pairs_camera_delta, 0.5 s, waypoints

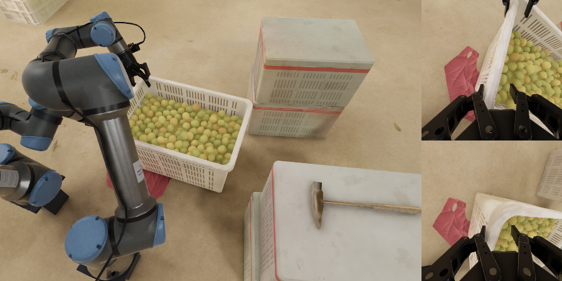R -304 -240 1138, 39 72 57, 92 -23 -33, 56. L -377 -68 1013, 38 20 90, 91 -23 -34, 56. Camera 1073, 0 -57 -82

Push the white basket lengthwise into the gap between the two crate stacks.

R: position x=+7 y=+0 z=-3 rotation rx=+0.1 ry=+0.1 rz=+0.1 grip=+1 | L: position x=+4 y=-2 z=-3 rotation rx=+0.1 ry=+0.1 rz=+0.0
